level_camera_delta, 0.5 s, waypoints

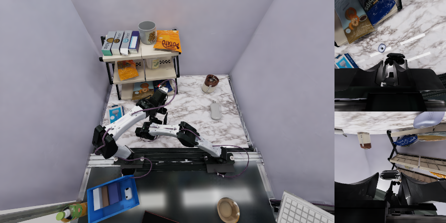R -41 820 450, 34 33 88, -94 3 35, 69. L -55 762 470, 16 72 68, 95 9 -31, 27. Camera 964, 0 87 49, 100 0 0

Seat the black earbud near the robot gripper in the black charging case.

R499496508501501503459 L504487507506498496496
